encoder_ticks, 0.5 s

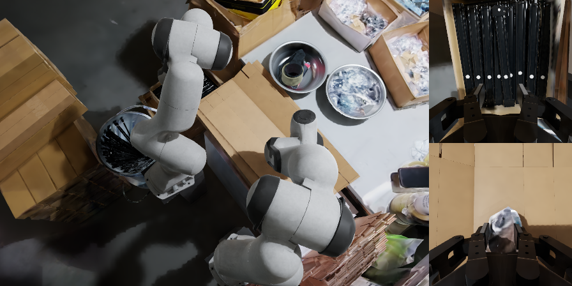R joints 41 10 -16 -145 -26 143 91, 398 -85 43, 0 -34 -94, -100 -3 1, 33. L joints 24 36 21 -137 -55 165 53, 255 589 -86, -1 0 -100, -4 -100 0, 46. Camera -32 -59 1249, 16 21 -96, 79 -62 0
2514,2163,1869,401,1752,3677,3081,33,2326,2461,2289,490,1427,3927,2651,46

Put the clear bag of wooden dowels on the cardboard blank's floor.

2515,2183,1867,407,1744,3691,3093,56,2326,2461,2289,490,1427,3927,2651,46
